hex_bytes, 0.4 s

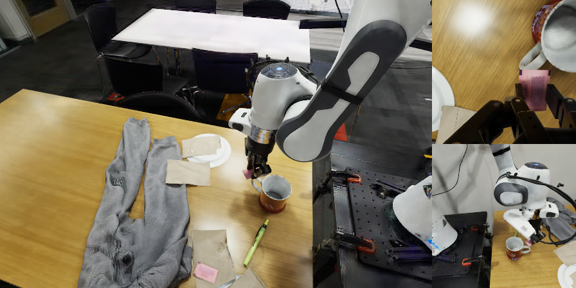R 117 570 434, -3 100 2, 28 3 -96, 32. Camera 696, 0 72 69, 100 -1 0

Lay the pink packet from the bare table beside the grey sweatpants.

63288394F81080391AFFF
